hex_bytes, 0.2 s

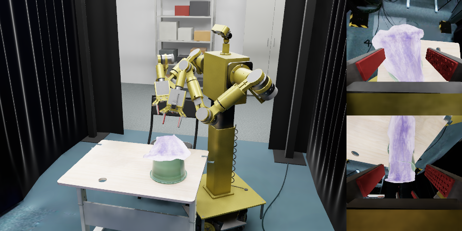R -46 632 1766, 13 85 -51, 99 -7 14, 81. L -14 632 1571, -22 86 -45, -97 -13 21, 81. Camera 959, 0 34 94, 100 0 0

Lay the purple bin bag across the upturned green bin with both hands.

7E88047997FC80180400A8128157938047FC80400A
